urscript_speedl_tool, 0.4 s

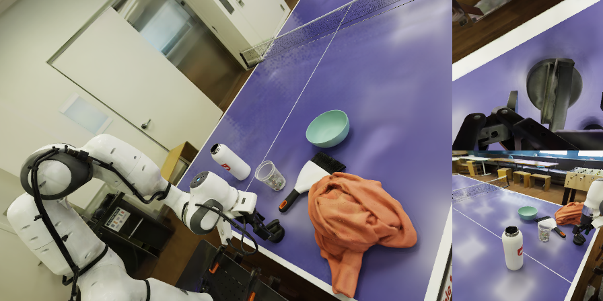R -405 666 526, 0 100 0, -31 0 95, 88. Camera 718, -41 45 79, 74 68 0

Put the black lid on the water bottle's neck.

speedl(in_tool([-0.001, 0.000, 0.036, 0.00, 0.00, 0.00]), a=5)
rq_move(0)
